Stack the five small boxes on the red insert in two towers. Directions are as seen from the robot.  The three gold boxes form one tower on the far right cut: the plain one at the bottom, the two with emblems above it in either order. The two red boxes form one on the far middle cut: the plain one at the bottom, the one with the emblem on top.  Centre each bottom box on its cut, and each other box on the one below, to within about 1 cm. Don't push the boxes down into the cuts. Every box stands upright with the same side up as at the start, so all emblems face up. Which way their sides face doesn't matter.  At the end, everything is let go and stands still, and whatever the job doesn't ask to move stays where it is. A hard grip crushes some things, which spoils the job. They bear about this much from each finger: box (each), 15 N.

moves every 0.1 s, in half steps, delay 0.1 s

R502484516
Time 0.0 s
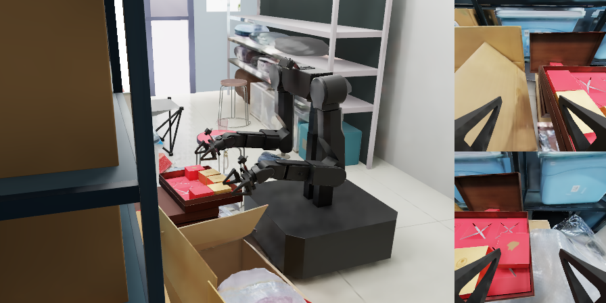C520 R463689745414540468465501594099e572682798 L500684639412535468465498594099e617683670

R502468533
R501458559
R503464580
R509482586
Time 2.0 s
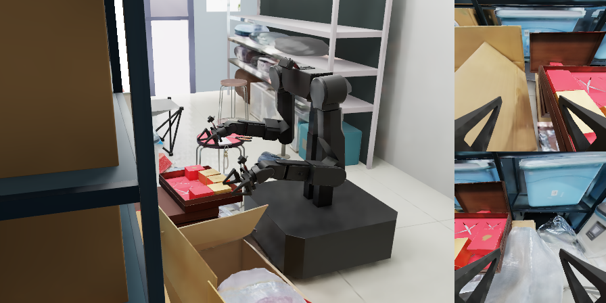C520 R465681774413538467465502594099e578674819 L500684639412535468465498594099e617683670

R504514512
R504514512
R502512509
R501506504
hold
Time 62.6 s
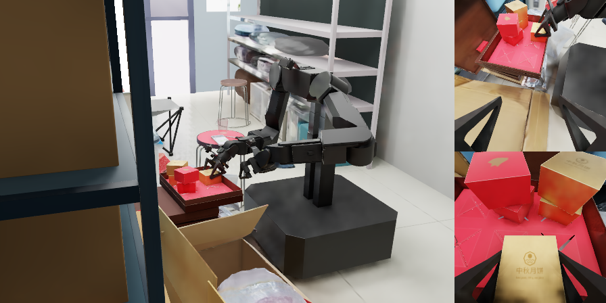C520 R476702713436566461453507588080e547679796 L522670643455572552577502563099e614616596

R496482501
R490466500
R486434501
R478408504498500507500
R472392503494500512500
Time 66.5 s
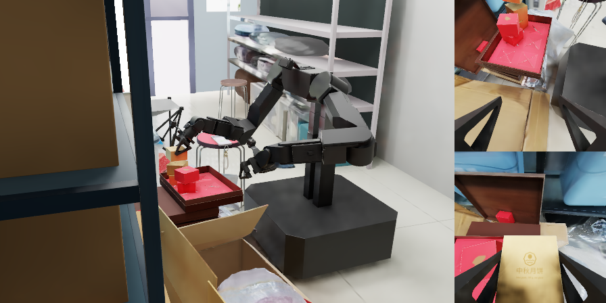C520 R437673715437570466458506591080e514664787 L522670643455572552577502563099e614616596

R508540494500500493500
R510542493500498493500
R514540492500498490500
R515536494500500490500
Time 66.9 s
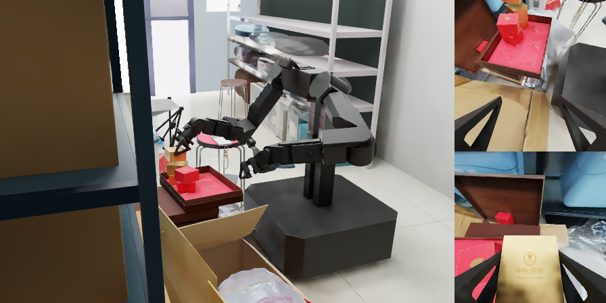C520 R436673715436569466458505591080e514664787 L522670643455572552577502563099e614616596

R515534494501500492500
R515534494501500492500
R515534494501500492500
R512528496500500493500
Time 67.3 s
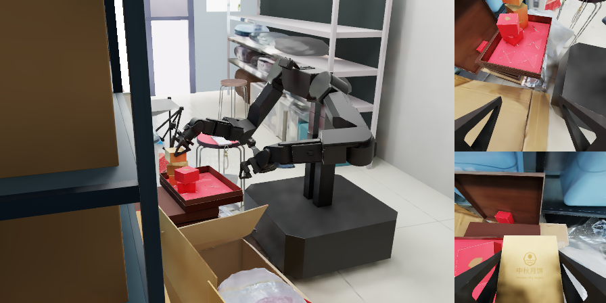C520 R436675715437570466458506591080e515664787 L522670643455572552577502563099e614616596

R508516497
R503506498
hold
hold
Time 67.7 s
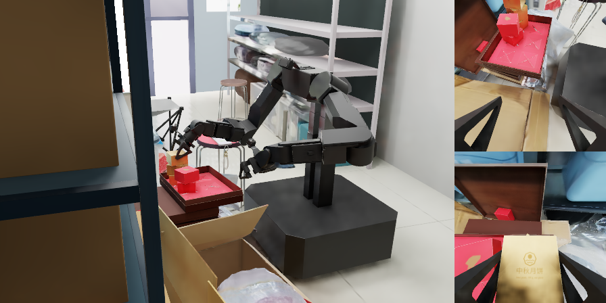C520 R437678714438571466458507591080e515665787 L522670643455572552577502563099e614616596

hold
hold
R500500500500500500520
R500500500500500500520
R500500500500500500513
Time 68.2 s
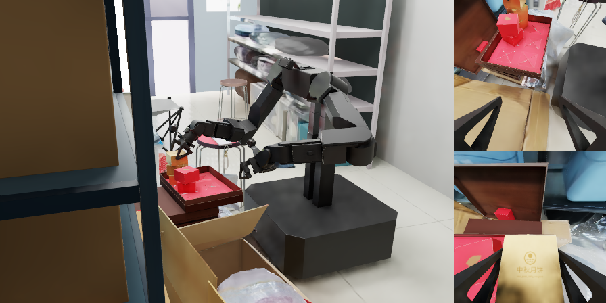C520 R437678714438571466458507591092e515665787 L522670643455572552577502563099e614616596

hold
hold
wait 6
R494476499
R487452500
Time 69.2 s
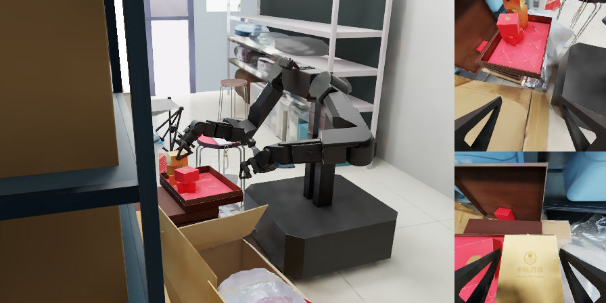C520 R438678714439572466458507591099e515665787 L522670643455572552577502563099e614616596

R490424503498500507500
R491402504495500514500
R519410516492500523500
R533432531492502526500
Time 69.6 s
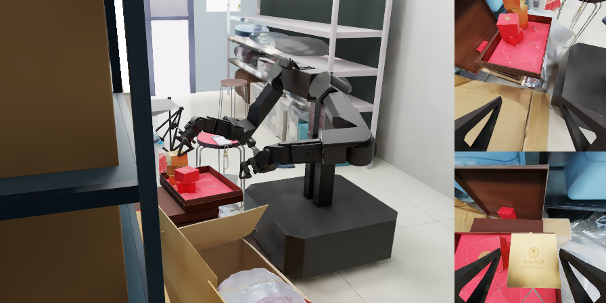C520 R440671714440572466458508591099e515664787 L522670643455572552577502563099e614616596

R543460538492502523500
R538484531496502515500
R528478524496500515500
R518470521498500517500
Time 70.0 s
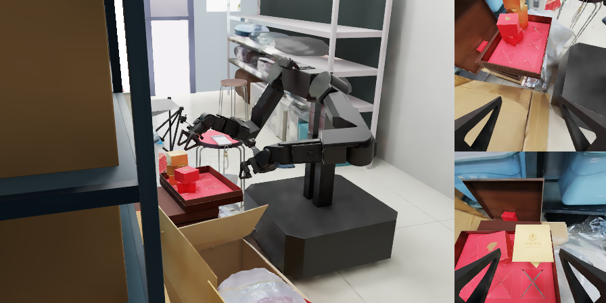C520 R447667718433564463458509591099e521668792 L522670643455572552577502563099e614616596

R519478526498502514500
R517482522498502511500
R514482519500502510500
R509478518500502513500
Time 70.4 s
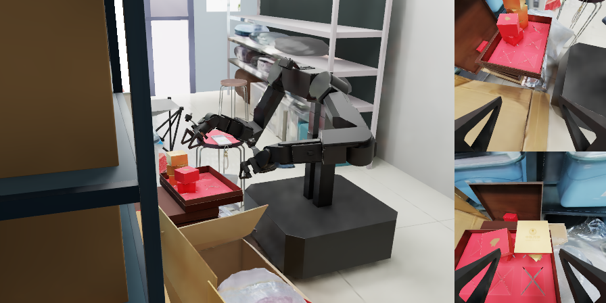C520 R451666720430560462458509591099e525670795 L522670643455572552577502563099e614616596

R510480517498500511500
R512484519500500510500
R509484518500502510500
R504482515500502507500
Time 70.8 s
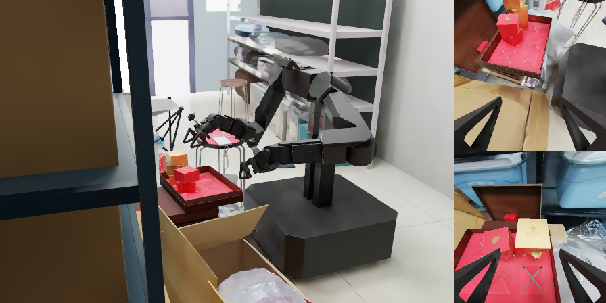C520 R453666721428557461458508590099e527671796 L522670643455572552577502563099e614616596

R500482510502502506500
R497482510500500507500
R496480508500500507500
R499484508
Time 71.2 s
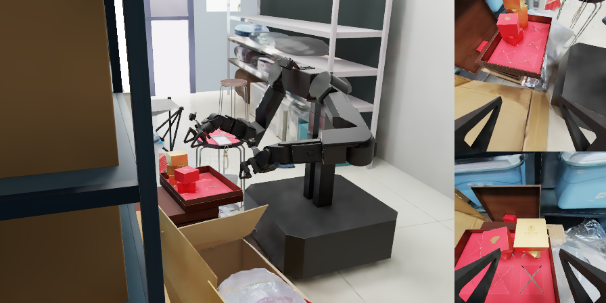C520 R453665722427556462459508591099e528671797 L522670643455572552577502563099e614616596

R499484508
R498486507
R498492507
R498494504
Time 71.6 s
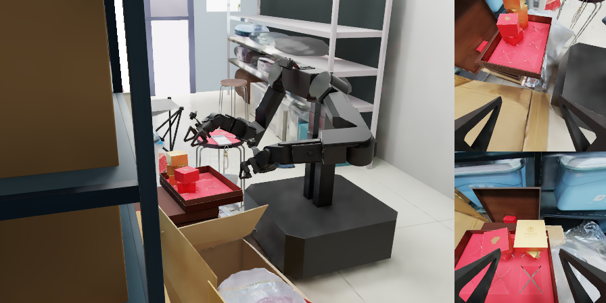C520 R454664722426555462459507591099e528671798 L522670643455572552577502563099e614616596

R498496501
hold
hold
hold
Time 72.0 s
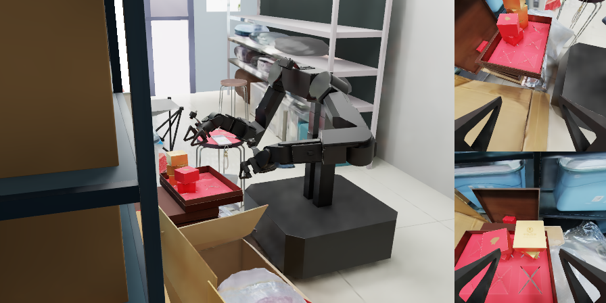C520 R453664723426555462459507591099e528671798 L522670643455572552577502563099e614616596

hold
hold
hold
hold
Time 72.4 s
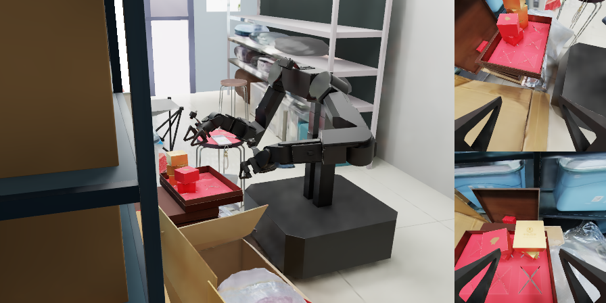C520 R453663723425555462459507591099e528671798 L522670643455572552577502563099e614616596

hold
hold
hold
hold
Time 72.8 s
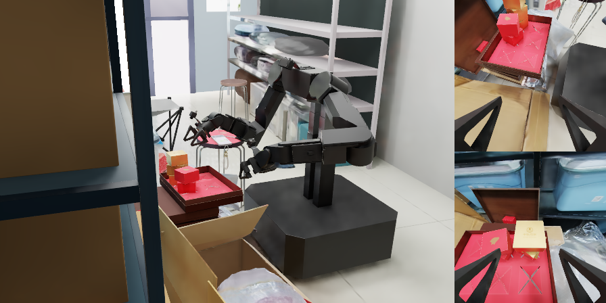C520 R453663723425555462459507591099e528671798 L522670643455572552577502563099e614616596

hold
hold
hold
hold
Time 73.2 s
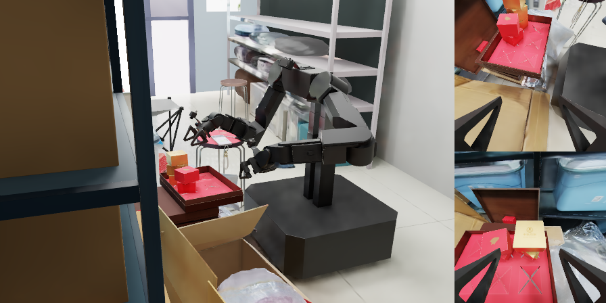C520 R453663723425555462459507591099e528671798 L522670643455572552577502563099e614616596

done
